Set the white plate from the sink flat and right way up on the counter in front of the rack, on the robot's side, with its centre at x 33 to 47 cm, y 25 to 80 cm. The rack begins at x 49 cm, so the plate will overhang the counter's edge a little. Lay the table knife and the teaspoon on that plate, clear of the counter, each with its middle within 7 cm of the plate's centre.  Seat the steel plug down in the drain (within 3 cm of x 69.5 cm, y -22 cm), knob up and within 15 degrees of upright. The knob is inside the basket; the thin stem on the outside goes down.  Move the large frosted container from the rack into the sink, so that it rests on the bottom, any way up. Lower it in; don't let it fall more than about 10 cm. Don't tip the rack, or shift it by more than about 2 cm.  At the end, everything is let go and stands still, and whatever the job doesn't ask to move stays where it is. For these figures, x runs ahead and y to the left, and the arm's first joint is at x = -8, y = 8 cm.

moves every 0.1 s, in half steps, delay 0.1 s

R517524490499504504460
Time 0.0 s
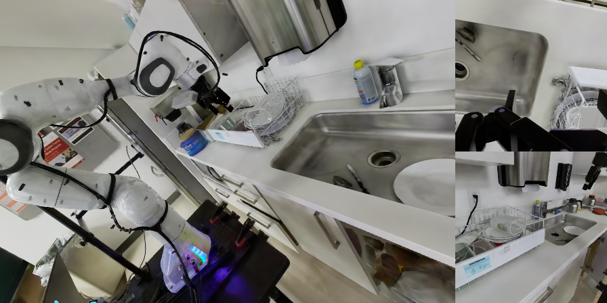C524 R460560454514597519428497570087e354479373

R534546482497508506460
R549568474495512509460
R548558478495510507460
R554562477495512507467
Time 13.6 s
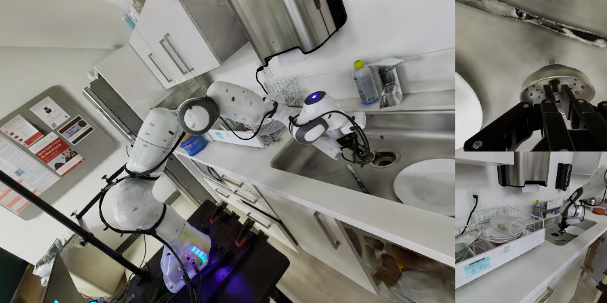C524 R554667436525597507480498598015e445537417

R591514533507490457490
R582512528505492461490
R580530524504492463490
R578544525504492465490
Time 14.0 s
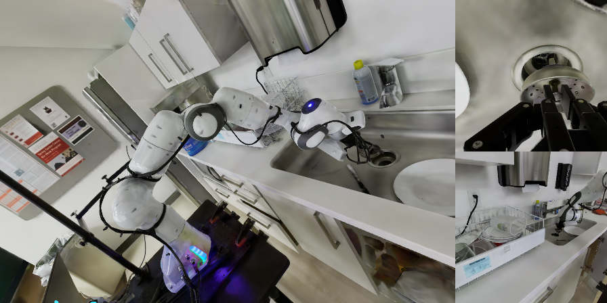C524 R563668440540591511478498597015e447544417

R565568522503494471490
R552584514502494480490
R541572507498496486490
R535564506498496486490
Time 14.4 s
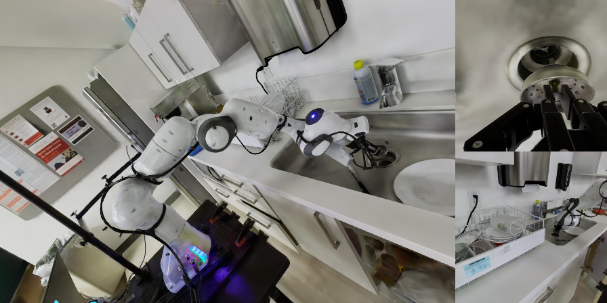C524 R568675442546588513477498597015e448554416

R533552508499496488490
R529540506499496488490
R525538507499496490490
R521536505497496490490
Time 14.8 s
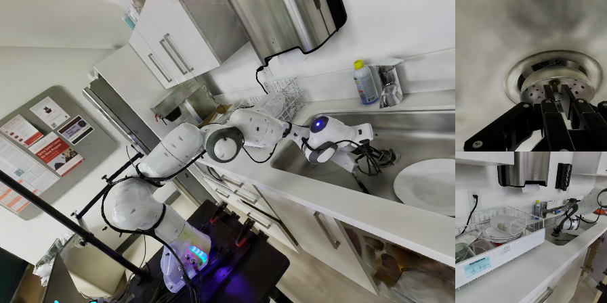C524 R569683442547587513477498597015e448564415

R517532506497496492490
R513526504497496492490
R508528503497496494490
R508528503495496495490
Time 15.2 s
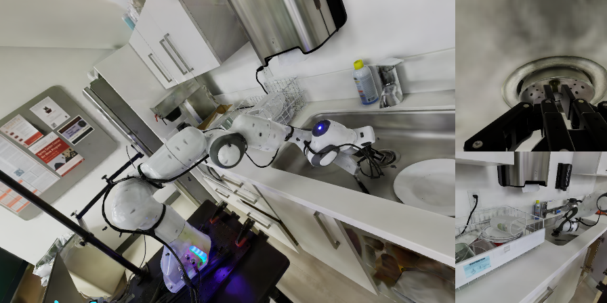C524 R571686442549586514476498597015e448570415

R508528503495496495490
R506530503496496497490
R506528503496496497490
R506524503496496497490
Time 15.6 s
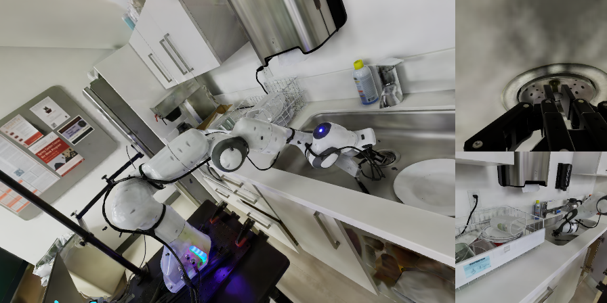C524 R571689442549586514476498597015e447573415

R504518503
R504514503
R504510503
R504508503
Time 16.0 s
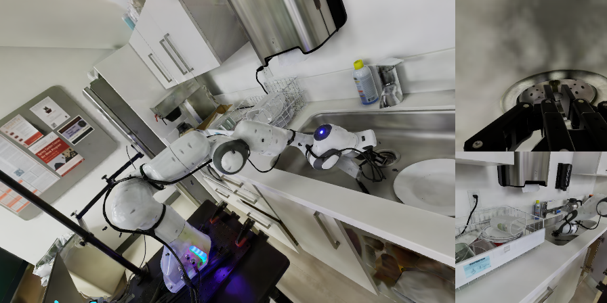C524 R571690442549586514476498597015e447575414

R504508503
R502506504
R501504506
R500500504
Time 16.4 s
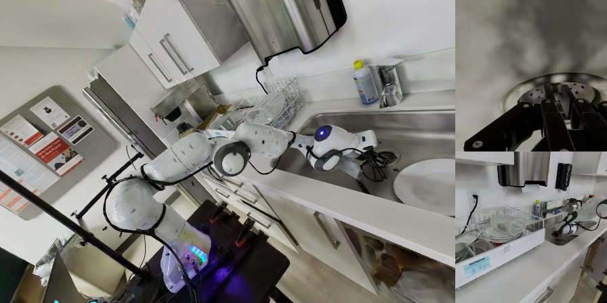C524 R572691442550586513474500597015e446577414

hold
hold
R500498496
hold
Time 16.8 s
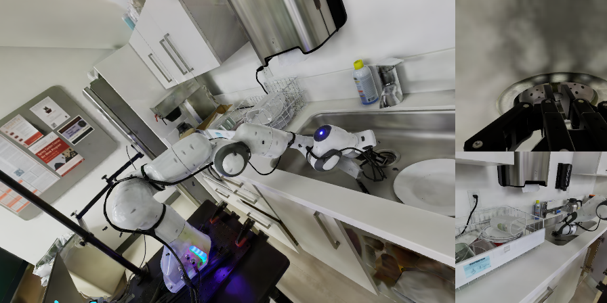C524 R572691443550585513474500597015e446578415

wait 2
R498500498500502502514
R498498498500502502511
R498498498500500500511
hold
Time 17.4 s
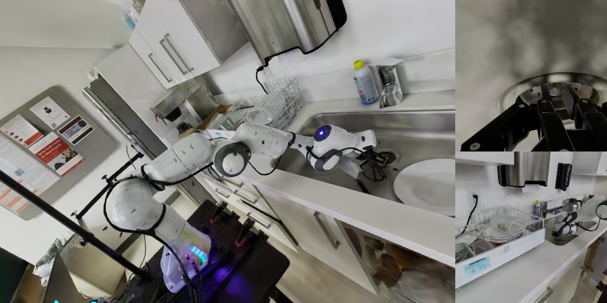C524 R572691443550585513475500597026e446578415

hold
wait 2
R489452495
R483408492
R475396479488498503500
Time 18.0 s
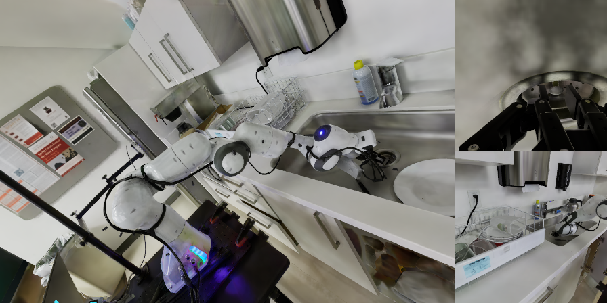C524 R572689442551585513475500597026e446575415

R466400468479496507500
R460428455463494511500
R453460443453494512500
R454482437449496512500
